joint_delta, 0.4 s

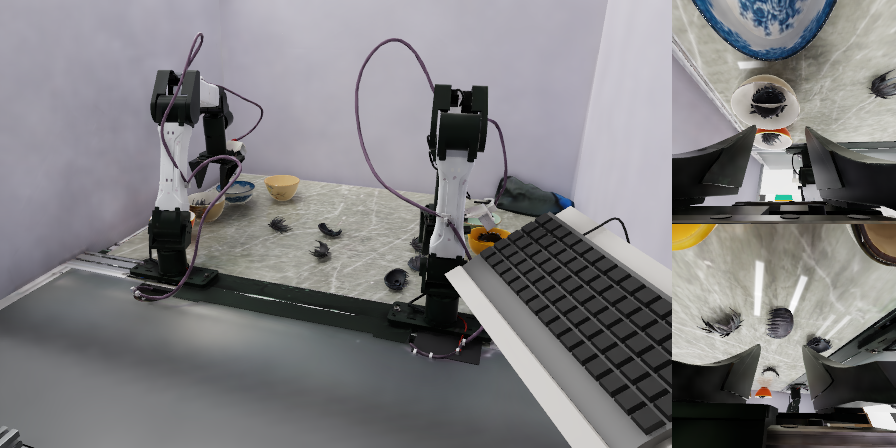R joints 7 87 55 -59 0 81, 232 -239 69, -1 0 -100, -96 -28 1, 69. L joints 13 113 95 -71 0 18, 337 398 107, 1 1 -100, -7 -100 -1, 77. Camera -875 -388 592, 87 30 -40, 32 -95 0

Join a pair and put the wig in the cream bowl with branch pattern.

R524484475519500624499 L375479457512500466501
